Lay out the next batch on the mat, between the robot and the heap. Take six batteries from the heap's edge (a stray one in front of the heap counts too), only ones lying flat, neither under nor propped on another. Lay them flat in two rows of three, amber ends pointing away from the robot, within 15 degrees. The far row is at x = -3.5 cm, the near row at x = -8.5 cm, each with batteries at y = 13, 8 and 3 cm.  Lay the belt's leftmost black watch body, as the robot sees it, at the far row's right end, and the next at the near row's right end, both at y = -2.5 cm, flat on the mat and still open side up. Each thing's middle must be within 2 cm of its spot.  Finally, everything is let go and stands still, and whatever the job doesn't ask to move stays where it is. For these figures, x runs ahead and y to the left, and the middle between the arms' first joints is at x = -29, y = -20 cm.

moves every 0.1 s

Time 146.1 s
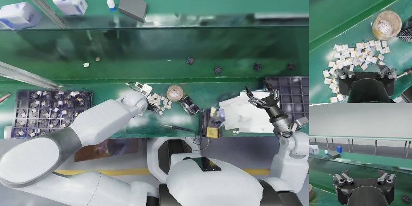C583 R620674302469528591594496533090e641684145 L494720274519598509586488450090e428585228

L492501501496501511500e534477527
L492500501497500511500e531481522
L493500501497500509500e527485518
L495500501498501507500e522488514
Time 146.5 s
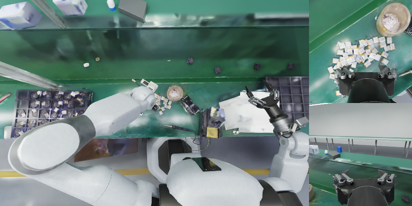C583 R620674302469528591594496533090e641684145 L491721274506600504586497450090e440578237

L495499501499500505500e516491509
L497499501499500503500e510495505
L498499502e504498502
L499500501
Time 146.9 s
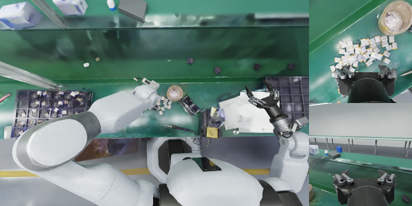C583 R620674302469528591594496533090e641684145 L490720274502600503586500450090e444576239

hold
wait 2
L506500498500505500500
L512500496500509500500
L529500489500519500460e533485514
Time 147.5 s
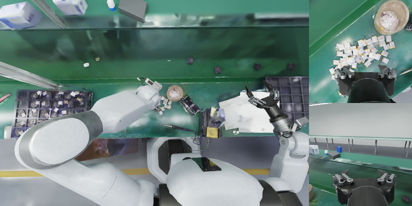C583 R620674302469528591594496533090e641684145 L494721273502600504581500441084e447575241

L541500485500527500460e547481520
L540503484499529501460
L538507486499526500473
L526511489499517500485e539495515
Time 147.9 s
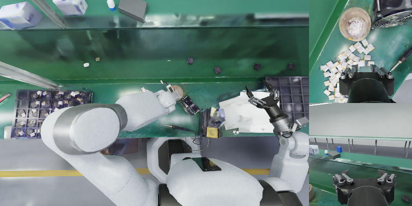C583 R620674302469528591594496533090e641684145 L509722268503600502553500416037e462572249

L515512492499509499494e536494511
L501510498500504501500
L499509500
L499506500
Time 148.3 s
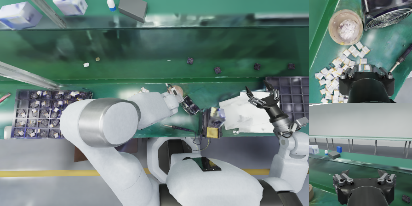C583 R620674302469528591594496533090e641684145 L511726267503600502548500412034e470571252

L499503500
Le506498500
Le506497500
hold
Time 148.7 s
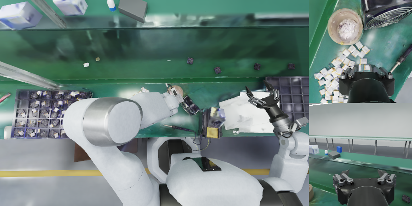C583 R620674302469528591594496533090e641684145 L511727267503600502548500412034e472571252

hold
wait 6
L502504501
L503507502
L504511502
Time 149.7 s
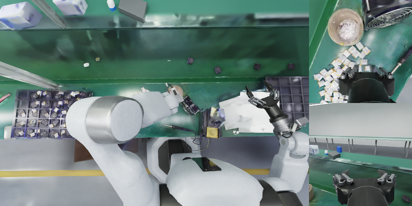C583 R620674302469528591594496533090e641684145 L512729268503600502549500413034e473572253

L504513502
L503512501
L501510500
L501506500
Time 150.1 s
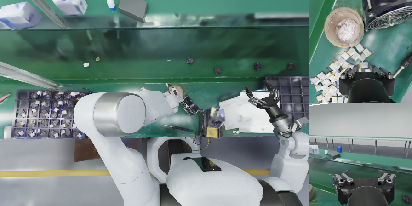C583 R620674302469528591594496533090e641684145 L513733268503600502549500413034e474576256

L500503500
L500502500500500500482
L500502500500500500482e495504501
L500501499500500500487e495503501
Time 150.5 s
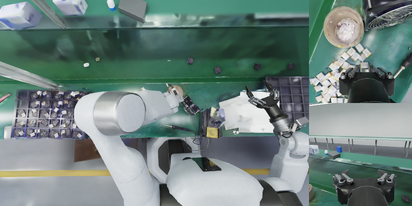C583 R620674302469528591594496533090e641684145 L513733268503600502549500413024e474576256

L500501500500500500492
L500501500500500500492
L500501500500500500492
L500495500
L500489500
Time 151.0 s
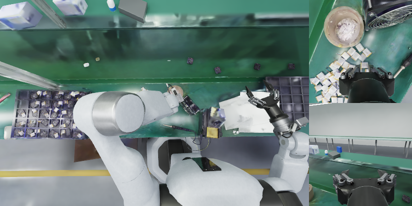C583 R620674302469528591594496533090e641684145 L512732268503600502549500413024e472576255

L495482497500501500490
L489480494500503500490
L474487487500506500490
L463495482500508500490
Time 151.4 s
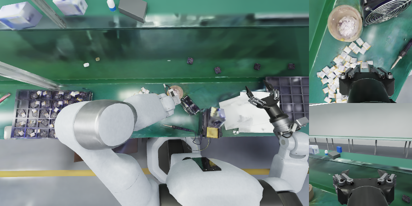C583 R620674302469528591594496533090e641684145 L505726266503600503542501409024e467570250

L453499474499509500490e482485480
L448499472499510500490e483483478
L443499470499510501490
L443499470499510500490
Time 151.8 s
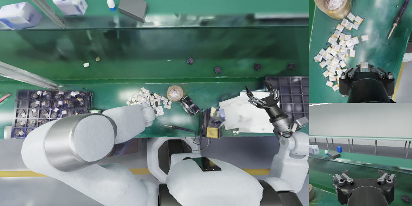C583 R620674302469528591594496533090e641684145 L484726256504600502526501403024e459565241

L445499470499510500490
L445500471499509501490
L453503475499508501490
L461506479499506500490
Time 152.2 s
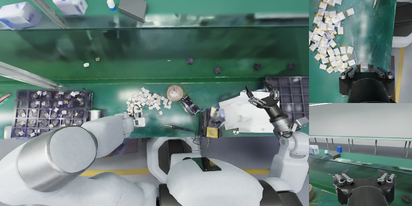C583 R620674302469528591594496533090e641684145 L464727246504600501511500401024e453562234

L476510487499504500490
L486513494
L495512498
L498510499
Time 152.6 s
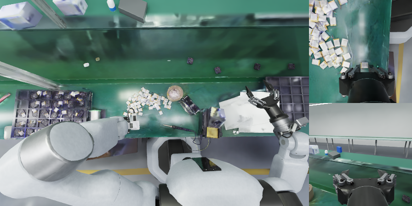C583 R620674302469528591594496533090e641684145 L458732244504600500508500400024e450565236

L500506500
L501503500
L501501501501500500514
L501501501501500500511
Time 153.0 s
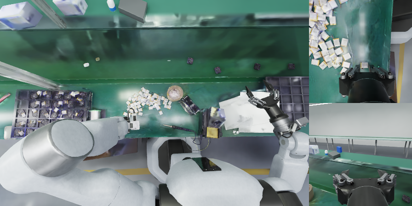C583 R620674302469528591594496533090e641684145 L458733244503600501508501400029e450566236

L501501499500500500508
hold
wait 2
L500494500
L500488500
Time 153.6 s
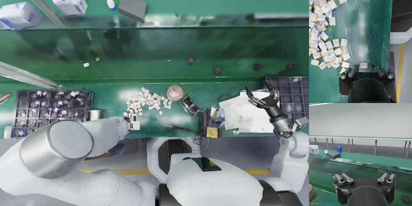C583 R620674302469528591594496533090e641684145 L459732243504600500509500400033e450566236

L505485505500500500492
L510485509500500500492
L524491522501499500495
L535497530
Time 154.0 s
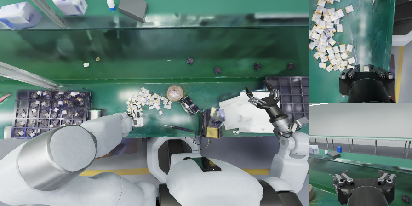C583 R620674302469528591594496533090e641684145 L465727249503600500511500401027e454562235

L547499538501499500500
L552500543500498500500
L550500542501499499500
L544500538501499499500
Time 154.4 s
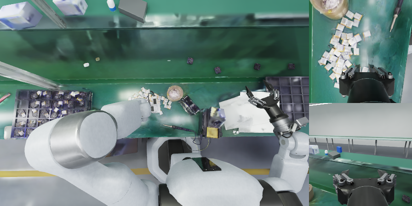C583 R620674302469528591594496533090e641684145 L485727263504600500514500401027e462565243

L529500525
L519500518
L508500508e497505503
L503500504e494504500
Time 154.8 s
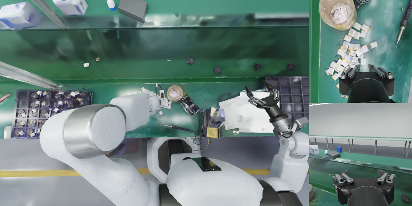C583 R620674302469528591594496533090e641684145 L492727269504600501514500401027e465567247

hold
hold
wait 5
L501503500
L502507500
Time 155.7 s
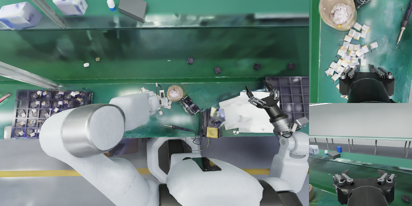C583 R620674302469528591594496533090e641684145 L492728269504600500514500401027e464569247

L503511501
L503513501
L502511501
L501509501
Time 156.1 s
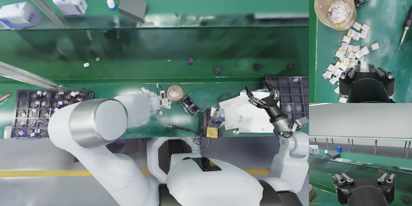C583 R620674302469528591594496533090e641684145 L493732269504600500514500401027e465572250

L501505501e495507503
L501502500e495504501
L501502500500500500484
L500502500500501500484
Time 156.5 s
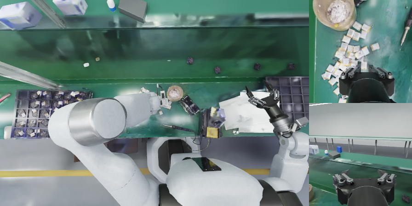C583 R620674302469528591594496533090e641684145 L493733269504600500514500401022e464574251

L500502501501501500488
L500501502501500500492
L500501502501500500492
L500501502501500500492
L500501502
L500501502
L500501502
L500501502
L500501502
L500501502
L500501502
L500501502
L500501502
L500496502
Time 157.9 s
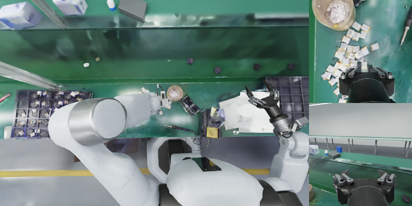C583 R620674302469528591594496533090e641684145 L493733269504600500514500401018e464573250

L500490502
L498483499500504500490
L495480495500508500490
L491487490500517500490
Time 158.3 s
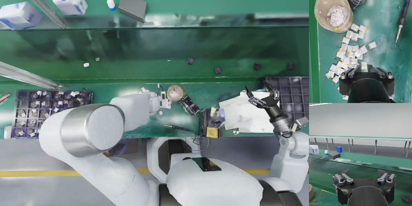C583 R620674302469528591594496533090e641684145 L492727269504600501503500400018e464568247

L487495485500525500490
L483499479500532501490e499491491
L481499476500536501490e498491491
L482499474499536500490
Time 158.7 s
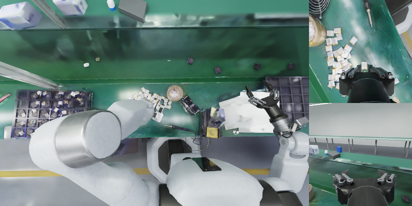C583 R620674302469528591594496533090e641684145 L485726262504600499455501411018e464564243

L481499475499535500490
L480499475499536500490
L480500475499536501490e499494493
L480500475499536501490e496495493
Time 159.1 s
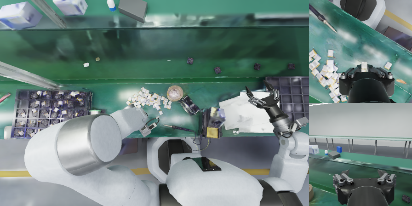C583 R620674302469528591594496533090e641684145 L477727254502600497414500449018e465561241

L483499475499535499490
L484502478499529500490
L486506482499523500490
L492511488499514500490e492510506
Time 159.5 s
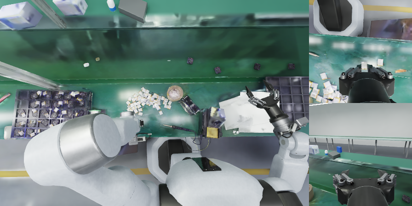C583 R620674302469528591594496533090e641684145 L472728247501600496401500488018e465561241

L495513491499507501490e488513507
L499512496
L500509499
L500505500
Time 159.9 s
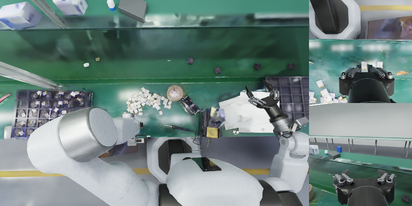C583 R620674302469528591594496533090e641684145 L471732246500600496400500492018e462566244

L500503500
L500501500500500499514
L500501500500500500512e494501498
L500500500500499500508
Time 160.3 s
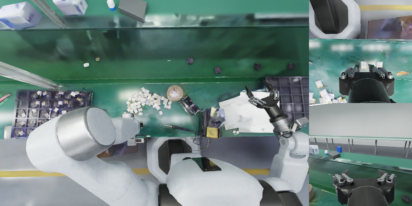C583 R620674302469528591594496533090e641684145 L471733246500600496400500492028e461566244

hold
hold
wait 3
L500494499
L500488499
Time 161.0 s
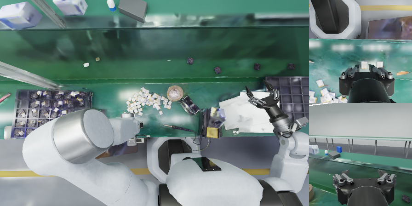C583 R620674302469528591594496533090e641684145 L471731246501600496400500492028e461565243

L506486503500498500500
L512486507500497500500
L527491516501494500500
L539497522501490500500
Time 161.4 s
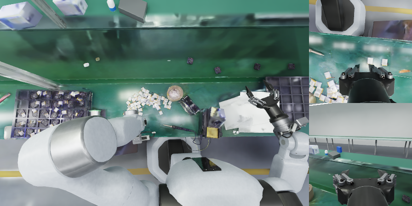C583 R620674302469528591594496533090e641684145 L478727250501600496402500482028e464562241

L552500529500487500500
L558501533500485500500e510515519
L556500532501488500500e505518518
L551500527501489499500
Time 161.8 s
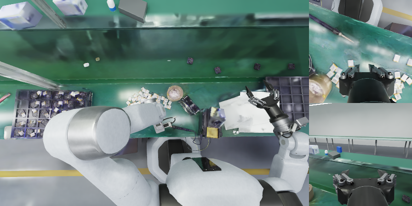C583 R620674302469528591594496533090e641684145 L500727261501600496408500461028e468567247

L536501520501493499500
L522501513501496500500
L508501505e491510504
L503500502e488508501
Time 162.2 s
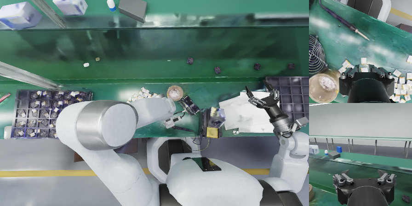C583 R620674302469528591594496533090e641684145 L507727265502600497410500456028e469570251

L501501500
hold
hold
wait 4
L500503498
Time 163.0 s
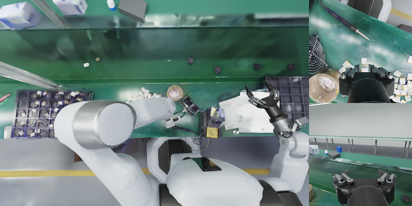C583 R620674302469528591594496533090e641684145 L507727265502600497410500456028e468571251

L501507497
L502511495e491514506
L502513495e490517508
L502512496
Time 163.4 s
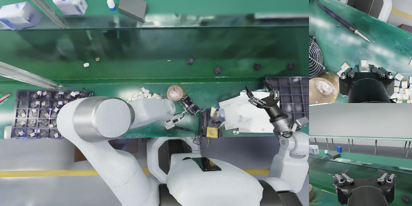C583 R620674302469528591594496533090e641684145 L508732264501600497410500456028e466576253

L501509499
L501505500
L500503500e492507501
L500502500500499500482e490508500
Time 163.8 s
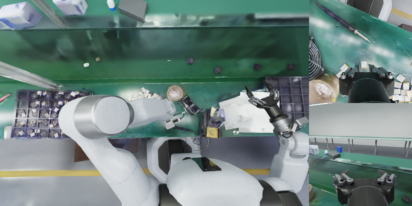C583 R620674302469528591594496533090e641684145 L508733264501600497410500456026e464578254

L500502500500499499482
L502502500500500499487
L502502500500500499492
L502502500500500500492
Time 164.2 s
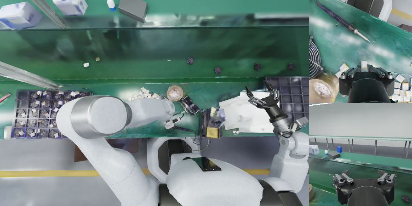C583 R620674302469528591594496533090e641684145 L507733264501600497411500455018e463579254

L502502500500500500492
L502502500
L502502500
L502502500
L502502500
L502502500
L502502500
L502502500
L502502500
L502502500
L502496500
L502490500
L497483496500502499490
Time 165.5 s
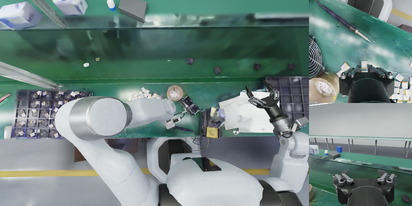C583 R620674302469528591594496533090e641684145 L508731264502600497410500456018e462577252

L492480493500504499490
L479487485500509500490
L470495478500513500490
L462500469499515500490
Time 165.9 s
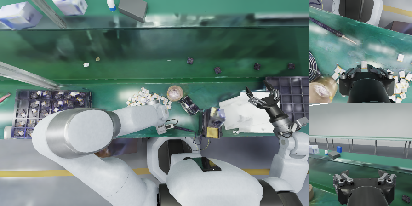C583 R620674302469528591594496533090e641684145 L499727258502600498404501471018e457571245

L458500466499516501490
L462503469498514501490
L469506474498511500490
L480510484499506500490
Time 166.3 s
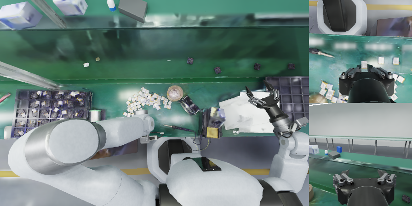C583 R620674302469528591594496533090e641684145 L485728249500600497400500490018e451569240

L490512489499503500490
L497511494
L499510497
L500506499
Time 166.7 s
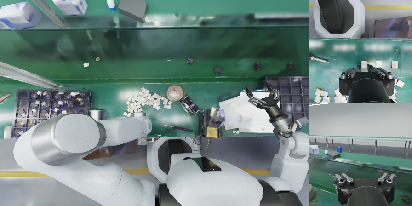C583 R620674302469528591594496533090e641684145 L483733247500600496400500492018e450572242

L500502499
L501501500500500500514
L501501500500500500511e504499502
L500500500500500500508
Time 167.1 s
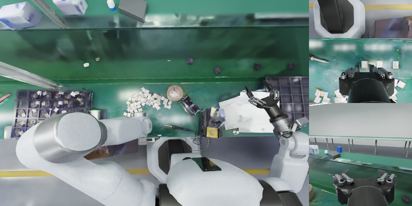C583 R620674302469528591594496533090e641684145 L483733247500600496400500492028e451572242

hold
hold
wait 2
L500494500
L500489500
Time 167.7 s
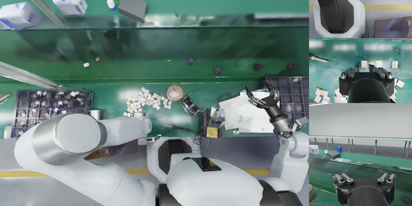C583 R620674302469528591594496533090e641684145 L483732247500600496400500492028e451571241

L499486505500499500500
L496485511500498500500
L491491528501496500500
L487497541501493500500
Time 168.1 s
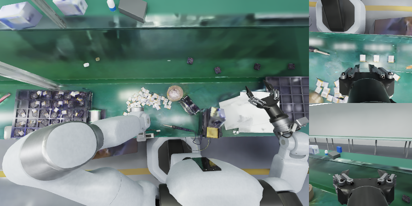C583 R620674302469528591594496533090e641684145 L481727253500600495401500488028e451567238

L485500547501492500500
L486501547501493500500
L490501535501495500500e506503507
L494500523501497500500e506501506
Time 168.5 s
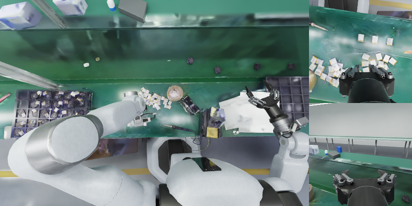C583 R620674302469528591594496533090e641684145 L476727269501600497402500479028e452568240

L496500508
L498501502
hold
hold
L500504498
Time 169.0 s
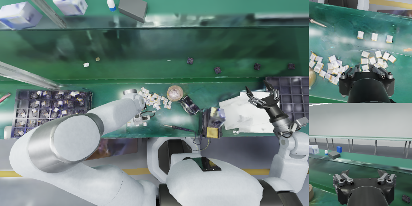C583 R620674302469528591594496533090e641684145 L476727270501600497402500478028e452569240

L500507496
L500511496
L500514495
L500512496
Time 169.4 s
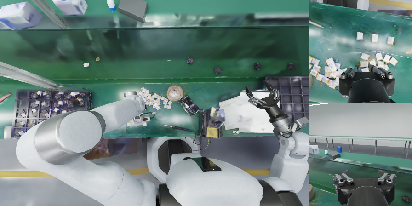C583 R620674302469528591594496533090e641684145 L475731269501600496402500478028e452571242

L500510499
L501506501
L501503500
L501502500500501500487
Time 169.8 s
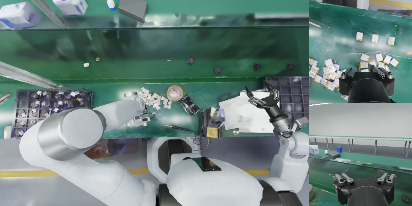C583 R620674302469528591594496533090e641684145 L475733269500600496402500478027e452573244

L501502500500501500487
L502502500500500499491
L502502500500500499492
L502502500500500499492
L502502500500500499492
L502502500
L502502500
L502502500
L502502500
L502502500
L502502500
L502502500
L502502500
L502502500
L502497500
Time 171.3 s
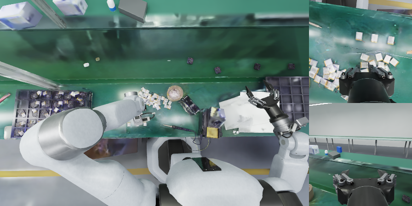C583 R620674302469528591594496533090e641684145 L475733269501600496402500479024e452572243

L502491500
L499484496500495500490
L496480492500491500490
L492487482500481500490
